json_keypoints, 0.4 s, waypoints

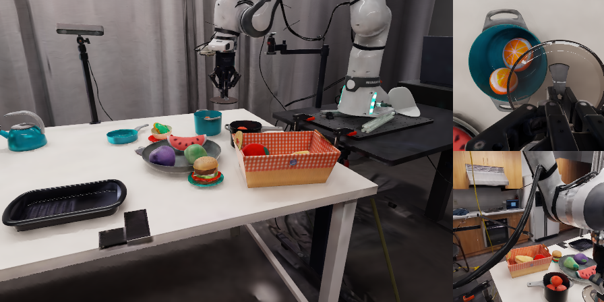R 454 -257 153, 2 -3 -100, -100 9 -2, 12. Camera 990 777 392, -43 -82 -38, -88 47 0
{"arm": {"points": [451.8, -253.8, 273.2, 470.1, -258.7, 153.7, 438.4, -256.0, 153.0]}}

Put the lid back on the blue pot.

{"arm": {"points": [515.5, -281.0, 255.3, 526.4, -282.0, 135.4, 506.2, -280.2, 135.2]}}
